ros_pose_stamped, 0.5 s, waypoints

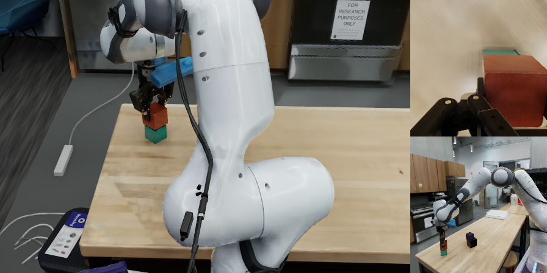R 585 292 82, -2 -1 -100, -81 59 1, 51. Camera -549 -15 844, 80 12 -58, 15 -99 0
pose: {position: {x: 0.5854, y: 0.2918, z: 0.0822}, orientation: {x: 0.453, y: -0.892, z: 0.000, w: 0.009}}
gripper: {position: 0.0507}

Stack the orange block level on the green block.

pose: {position: {x: 0.5889, y: 0.2931, z: 0.0734}, orientation: {x: 0.454, y: -0.891, z: 0.000, w: 0.000}}
gripper: {position: 0.0111}
